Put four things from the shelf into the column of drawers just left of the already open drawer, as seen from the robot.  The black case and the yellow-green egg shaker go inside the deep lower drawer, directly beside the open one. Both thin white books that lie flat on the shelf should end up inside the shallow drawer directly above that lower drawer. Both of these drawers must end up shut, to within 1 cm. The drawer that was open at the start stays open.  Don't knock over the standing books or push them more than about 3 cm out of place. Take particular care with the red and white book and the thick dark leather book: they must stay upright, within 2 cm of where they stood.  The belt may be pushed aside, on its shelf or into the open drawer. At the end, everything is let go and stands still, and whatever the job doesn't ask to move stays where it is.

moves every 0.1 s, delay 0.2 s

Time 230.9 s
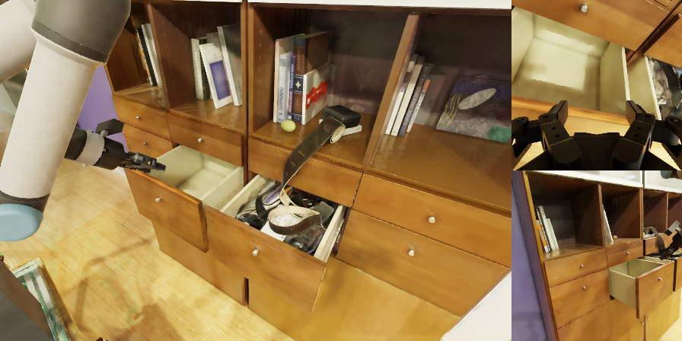C535 R432607400557567547581463454068

R556463495495500509500
R555463495495500509500
R556462495495500509500
R556462495495500509500
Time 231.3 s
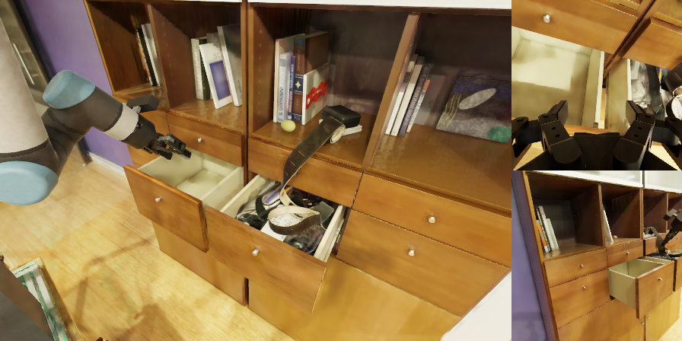C535 R451594398547577543586472457068

R556462494495500509500
R556462494495500509500
R556462494495500509500
R536475497497500505500
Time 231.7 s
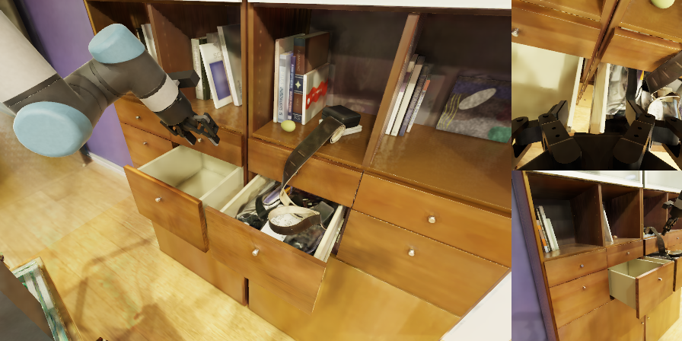C535 R471581396537585538589480459068

R516487498
R502497499
R502497499
R502497499
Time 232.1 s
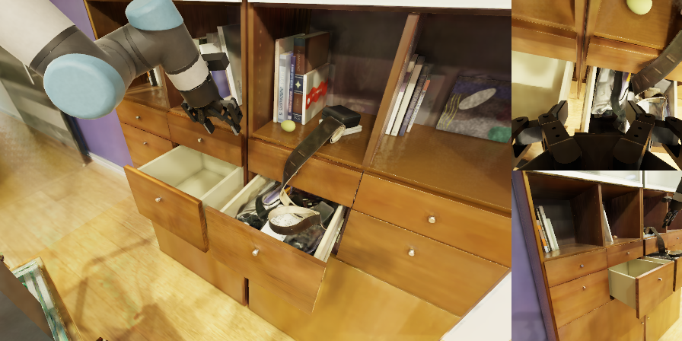C535 R482574395531588535590485459068

R502498499
R501498499
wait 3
R507500505501500500500
R525500518505500500500
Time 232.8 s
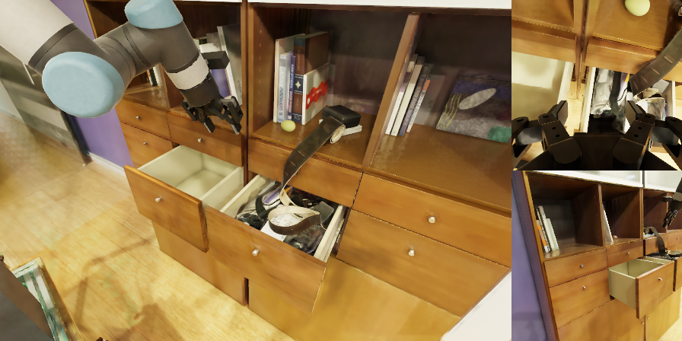C535 R482573394531588535590484459068

R547501536510501500500
R564505553514502500500
R569510562516502501500
R568514564517501502500
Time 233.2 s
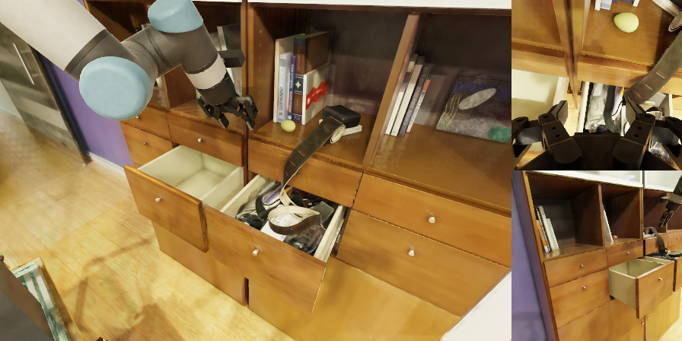C535 R494573402532585542589487457068

R558517559516500502500
R544517549513499502500
R526514533509499502500
R510509516504499501500
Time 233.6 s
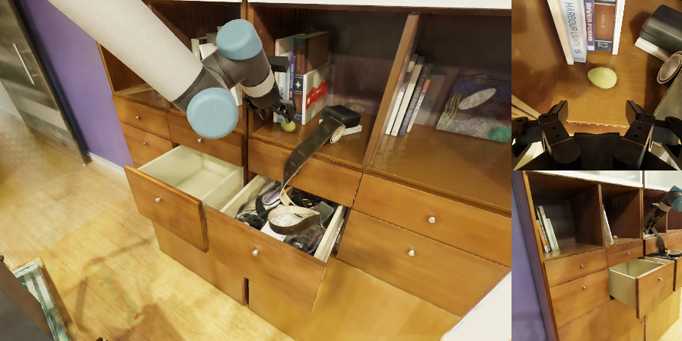C535 R519577423533575557589497454068

R500505505
R497504502
R497504502
R497503502
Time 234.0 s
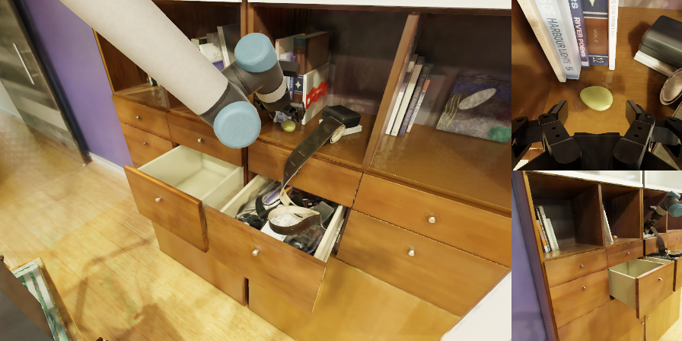C535 R524579428532572562589499454068

R497503503
R498503502
R499502501
hold
hold
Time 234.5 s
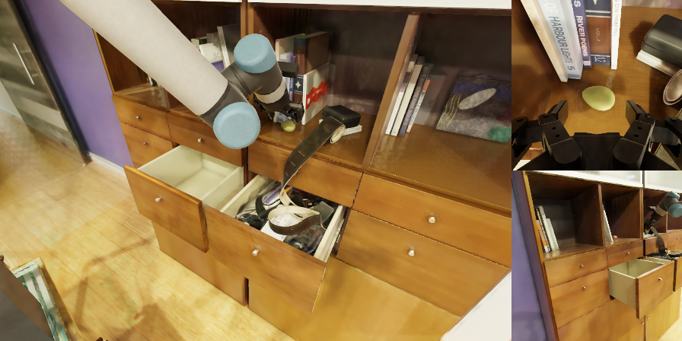C535 R524579428532572562589500455068

hold
R504508507
R511524519
R514530525
R509520516
R503505505
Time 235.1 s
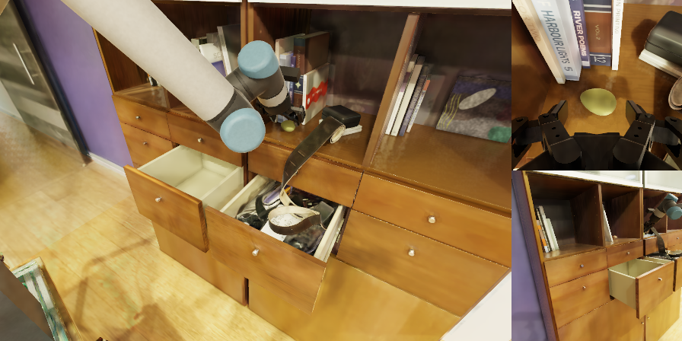C535 R526584432531572562589500455068

hold
hold
hold
R501499500500500500460
R501499500500500500460
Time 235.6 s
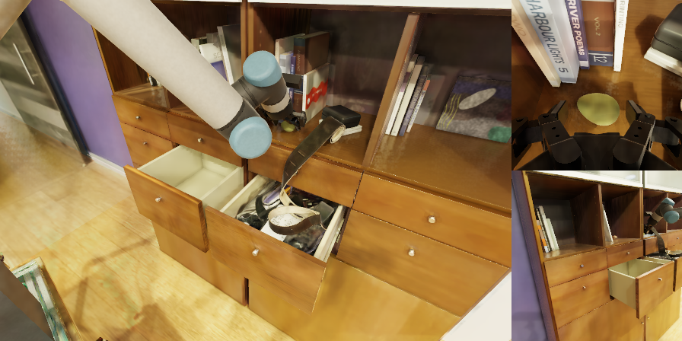C535 R527588435531572562589500455068

R500499500500500500460
R500499500500500500460
R500500500500500500460
R500500500500500500460
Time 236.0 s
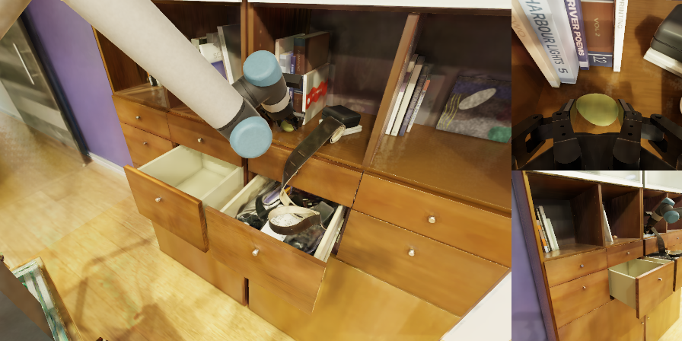C535 R527588435531572562589500455048

R500500500500500500460
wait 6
R497487495
R494474490
R487464477
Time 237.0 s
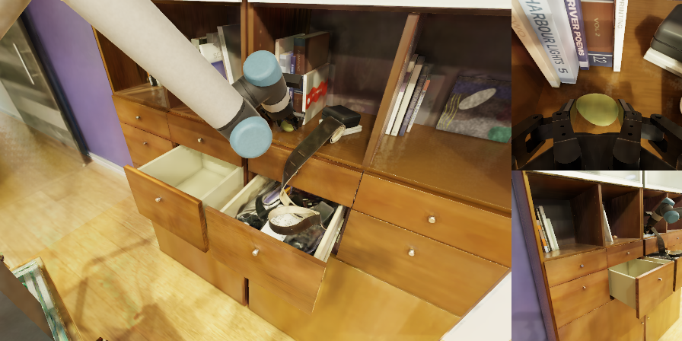C535 R527587435531572562589500455048

R483464469
R478465462499501501490
R476465463
R471466466495502503490
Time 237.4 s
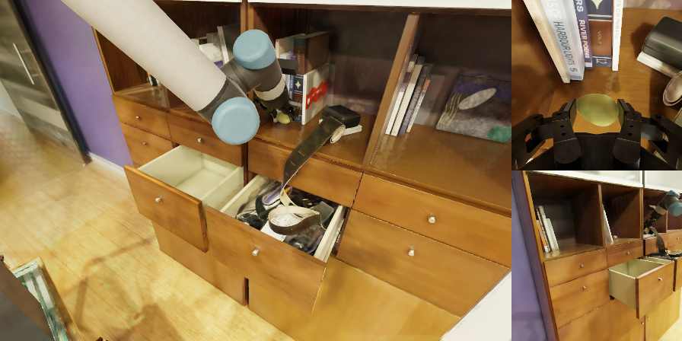C535 R522576427531572562589500455048

R468467469491502504490
R464469474487504506490
R462471478485504507490
R460472482484505508490
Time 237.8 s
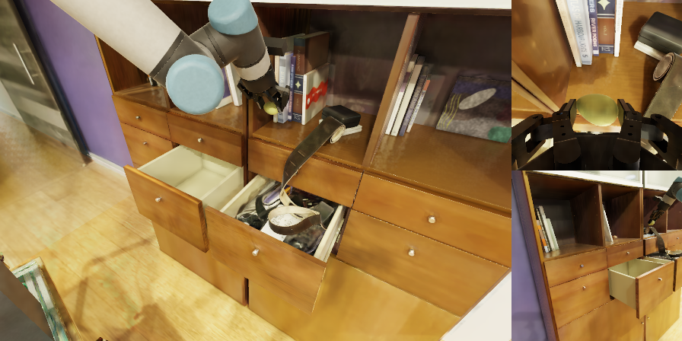C535 R511565415529578555588501452048

R461474484484505508490
R475484491490503505490
R489493497496501502490
hold
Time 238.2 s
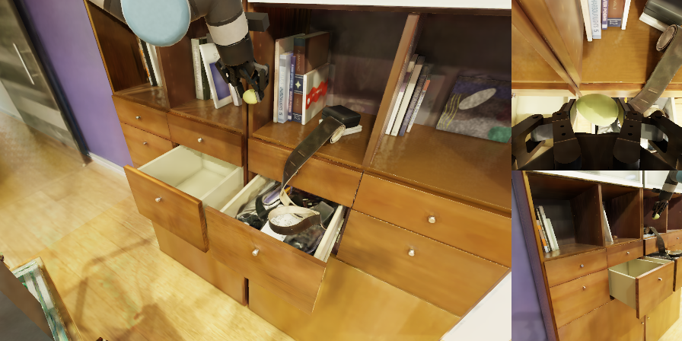C535 R497555409523590537585500447048

hold
hold
R492509507500500501490
R471535525497500505490
R440571546493500509490
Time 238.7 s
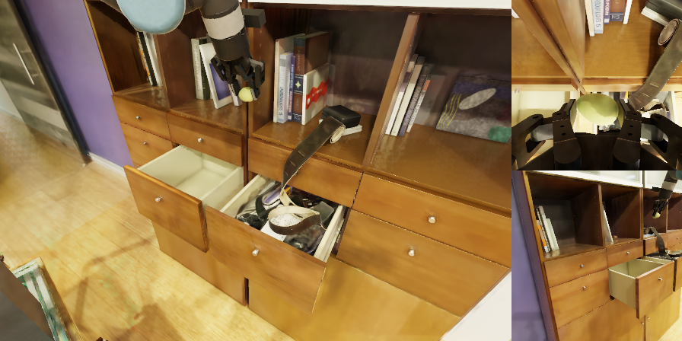C535 R495555409522591535585500447048

R409601558489500511490
R433572538492500507490
R421575531490500506490
R405582526488500506490
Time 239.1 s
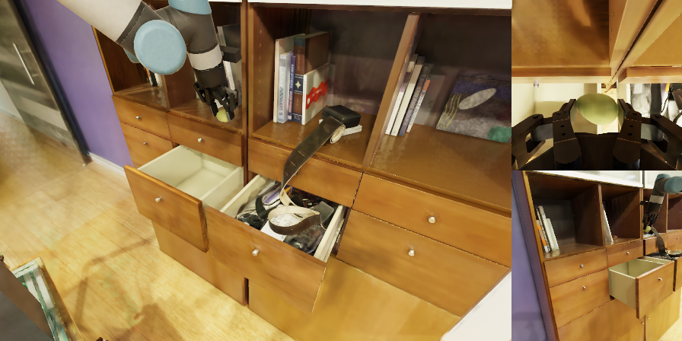C535 R474579425513595528585504447047

R415572521489499505490
R425560509490499503490
R431552502491499502490
R431552501491500502490
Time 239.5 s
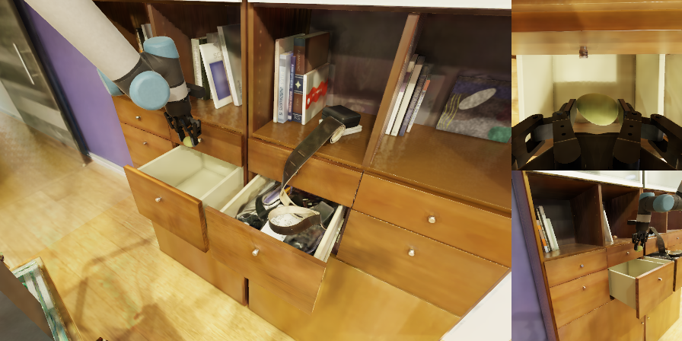C535 R445604434506599516585503447047

R469523499496500501490
R492508499
R499503499
R499502498
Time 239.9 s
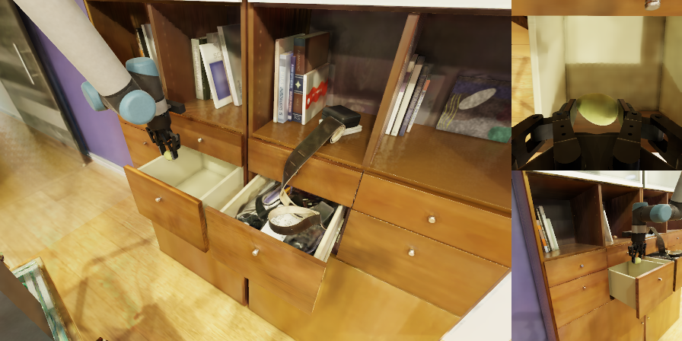C535 R427617435505600508585500447047

R499502498
R499502499
hold
hold
R501507501
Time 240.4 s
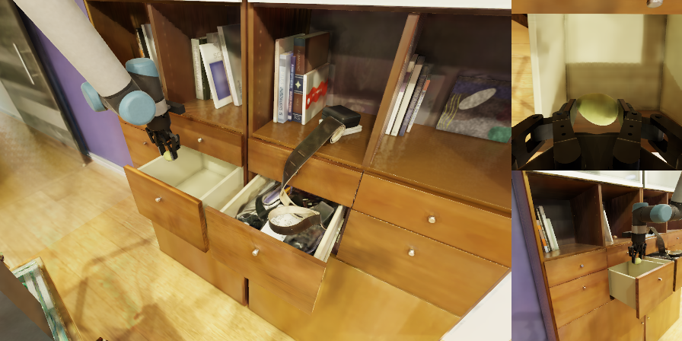C535 R427618435504600507585500447047

R503524505
R505548509
R504570511
R501585509
R496590504
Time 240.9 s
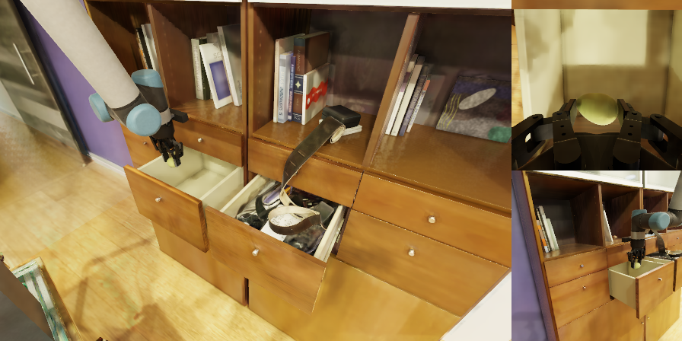C535 R428629437504600507585500447047

R493586499
R491571496
R493547497
R496521499
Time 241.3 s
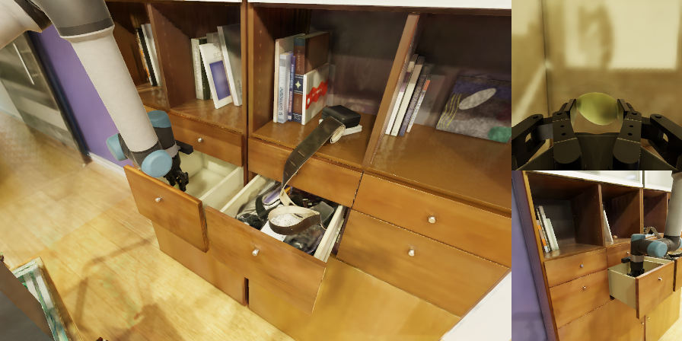C535 R427660438504600507585500447047

R498505500
hold
hold
hold
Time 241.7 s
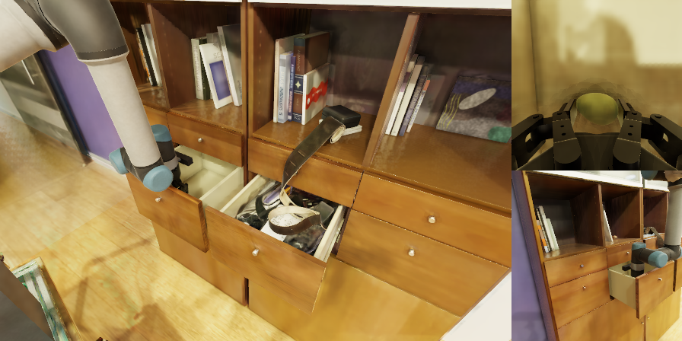C535 R425668437504600507585500447047

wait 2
R500500501500500500518
R500500501500500500518
R500500500500500500518
R500500500500500500514
hold
